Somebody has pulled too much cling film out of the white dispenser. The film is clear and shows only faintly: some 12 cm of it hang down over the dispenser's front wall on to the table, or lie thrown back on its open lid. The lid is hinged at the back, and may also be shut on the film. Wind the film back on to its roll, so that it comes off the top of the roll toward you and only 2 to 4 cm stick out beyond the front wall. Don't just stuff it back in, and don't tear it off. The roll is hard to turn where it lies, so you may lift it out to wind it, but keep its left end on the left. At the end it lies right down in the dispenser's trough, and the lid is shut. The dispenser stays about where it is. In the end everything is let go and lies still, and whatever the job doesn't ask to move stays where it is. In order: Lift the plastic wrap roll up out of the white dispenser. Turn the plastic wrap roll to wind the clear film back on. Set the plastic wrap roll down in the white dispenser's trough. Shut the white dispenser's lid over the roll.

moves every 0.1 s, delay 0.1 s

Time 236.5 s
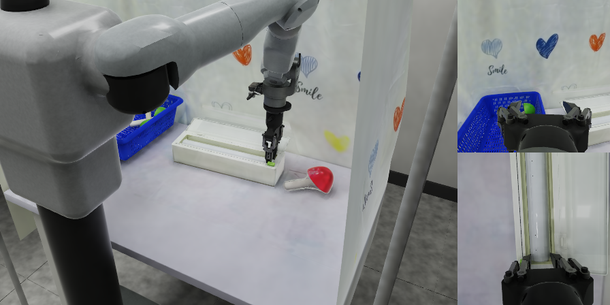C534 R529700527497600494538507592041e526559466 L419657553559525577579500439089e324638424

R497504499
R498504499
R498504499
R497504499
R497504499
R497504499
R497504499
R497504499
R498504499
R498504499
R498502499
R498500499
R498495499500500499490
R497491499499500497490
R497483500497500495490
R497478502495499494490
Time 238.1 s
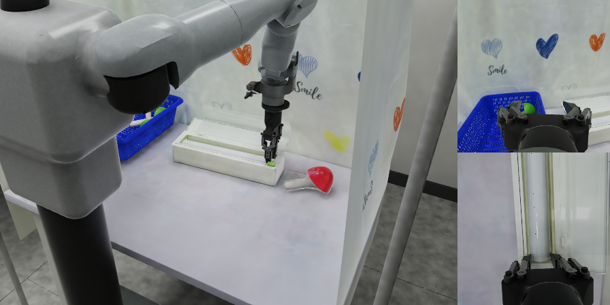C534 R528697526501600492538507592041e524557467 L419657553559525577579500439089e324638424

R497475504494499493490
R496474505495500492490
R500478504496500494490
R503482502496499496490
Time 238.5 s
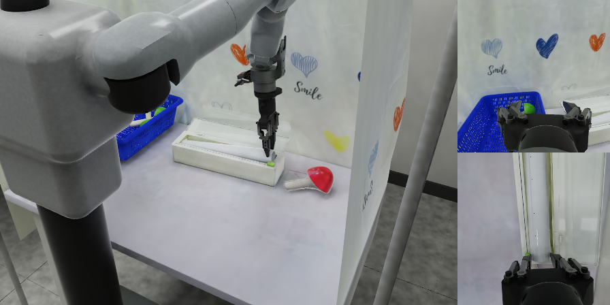C534 R527688526511598484539511591040e519552470 L419657553559525577579500439089e324638424

R513489498497500498490
R522493495497500499490e507504495
R526498492e512508492
R523503493499502502465
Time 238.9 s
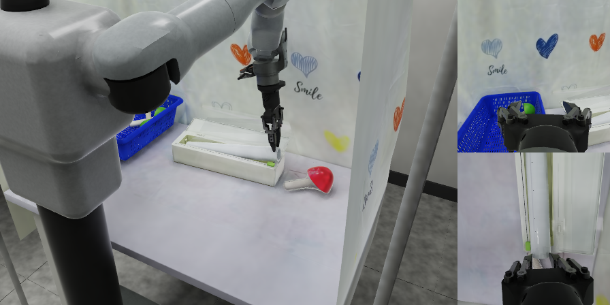C534 R534684525513597480539514591019e519552470 L419657553559525577579500439089e324638424

R516507491499501502482
R511508491
R500500500
R500500500
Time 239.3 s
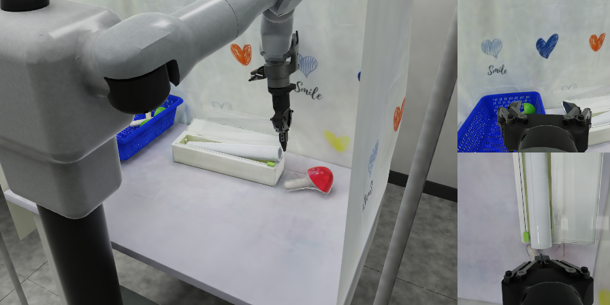C534 R538686523511597479539515591000e521554469 L419657553559525577579500439089e324638424

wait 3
R500500500500500500540
R500500500500500500540
R500500500500500500540
R500500500500500500530
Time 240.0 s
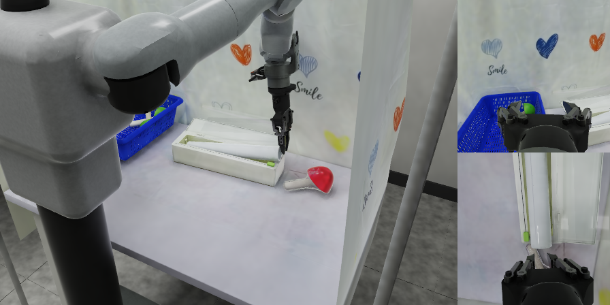C534 R538687523511597479539515591040e521554469 L419657553559525577579500439089e324638424

R500500500500500500518
R500500500500500500509
hold
hold
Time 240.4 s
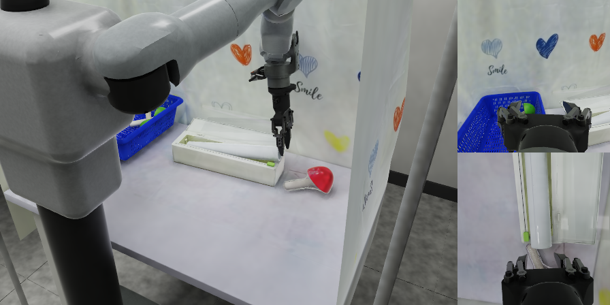C534 R538687523511597479539515591057e522554468 L419657553559525577579500439089e324638424

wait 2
R495502502505499502500
R491505504509499504500
R493502500506500504500
R494501501505500503500
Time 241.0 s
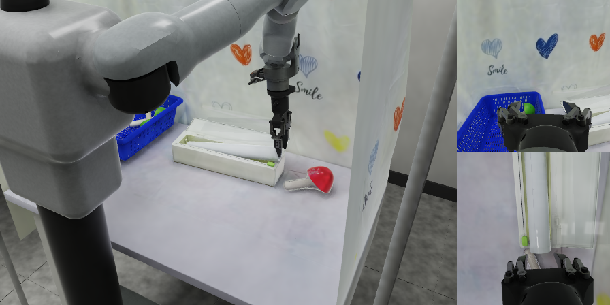C534 R536688524508599486538510592057e525553465 L419657553559525577579500439089e324638424

R493502504506500503500
R491503502506500504500
R495501501504500502500
R497501501505500502500
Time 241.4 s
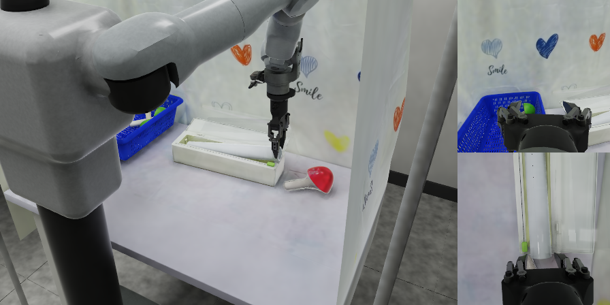C534 R534689525504600494537504593057e528552460 L419657553559525577579500439089e324638424

R496503503506500503500
R496504500507500504500
R496504501507500503500
R498502499503500502500
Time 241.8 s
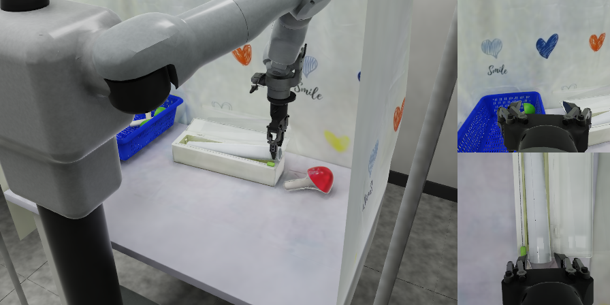C534 R532691526500600503537497593057e531552456 L419657553559525577579500439089e324638424

hold
R500499501500500500460
R500499500500500500460
R500500500500500500460
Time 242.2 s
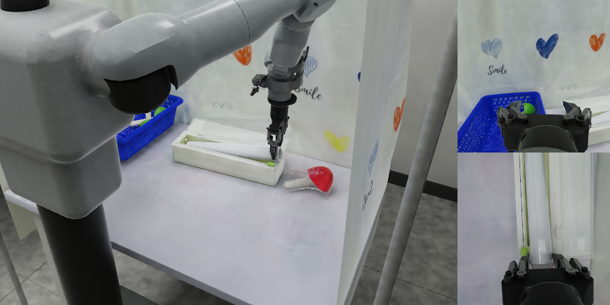C534 R532691526500600504537497593043e533553455 L419657553559525577579500439089e324638424

R500500500500500500460
R500500500500500500460
R500500500500500500460
hold
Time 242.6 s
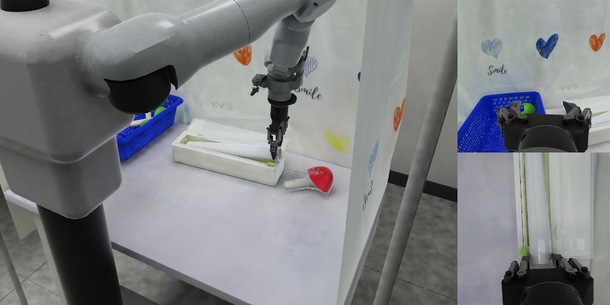C534 R532691526500600504537497593043e532552455 L419657553559525577579500439089e324638424

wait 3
R500498500
R500497500500500499490
R502495500498500499490
R504495499497500500490
R507496499496500500490
R507498498495501501490
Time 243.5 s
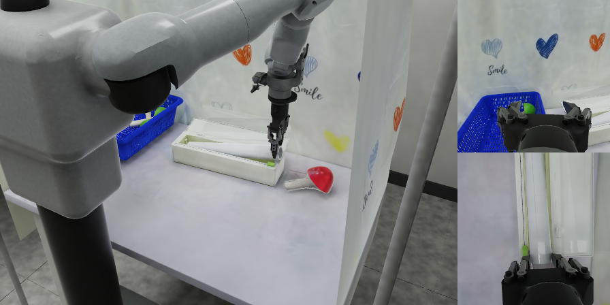C534 R533689525500600500537500593043e532552456 L419657553559525577579500439089e324638424

R507500499495501501490
R506501499497501501490
R506500498497501501490
R506500497496501501490
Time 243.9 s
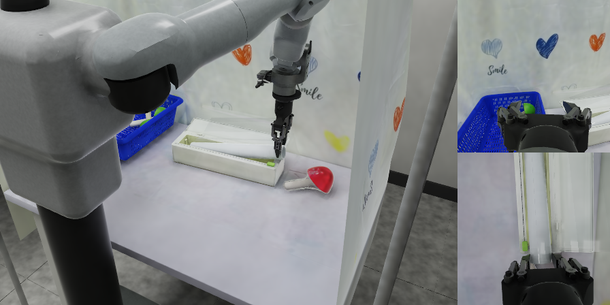C534 R535689524498600494538506592043e530554459 L419657553559525577579500439089e324638424

R507500498495501501490
R507500498495501501490
R507501498496501501490
R507502498496501501490
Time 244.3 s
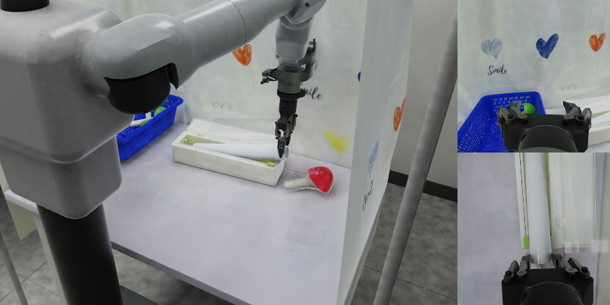C534 R537688523496599488539513591043e529556461 L419657553559525577579500439089e324638424

R505502499497501501490
R503501500
R502501500
hold
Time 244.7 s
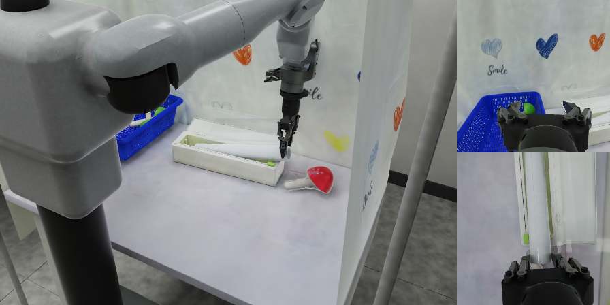C534 R538689522494599485540516590043e528557462 L419657553559525577579500439089e324638424

hold
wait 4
R500501500
R500502500
R500502500500500501530
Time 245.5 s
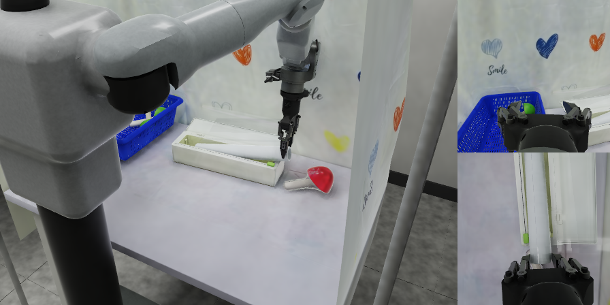C534 R539689522494599485540516590043e528558463 L419657553559525577579500439089e324638424

R500501500500500501530
R500500500500500500527
R498500499500499500509
R498500499
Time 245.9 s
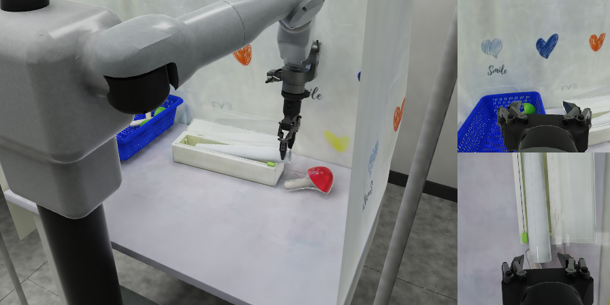C534 R539690522494599485540516590072e528558462 L419657553559525577579500439089e324638424

hold
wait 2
R498500495505499499500
R497500491509499497500
R497500487515498495500
